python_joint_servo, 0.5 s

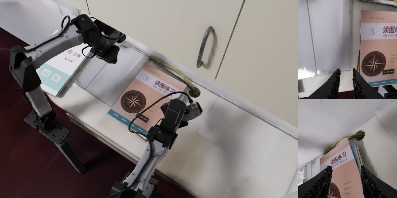R joints 9 58 39 -15 -6 45, 325 -183 176, 79 22 -57, -24 -75 -62, 47. L joints -17 94 92 -72 5 -20, 331 138 198, 23 -16 -96, 1 -99 16, 22. Camera -168 -391 1266, 37 26 -89, 58 -82 0
right.servo_j([0.154, 1.017, 0.677, -0.267, -0.103, 0.787])
right.gripper.move(0.047)
left.servo_j([-0.294, 1.635, 1.604, -1.263, 0.085, -0.342])
left.gripper.move(0.022)

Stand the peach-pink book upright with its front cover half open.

right.servo_j([0.259, 1.173, 0.595, -0.094, -0.050, 1.028])
right.gripper.move(0.040)
left.servo_j([-0.485, 1.873, 1.721, -1.395, 0.010, -0.545])
left.gripper.move(0.000)
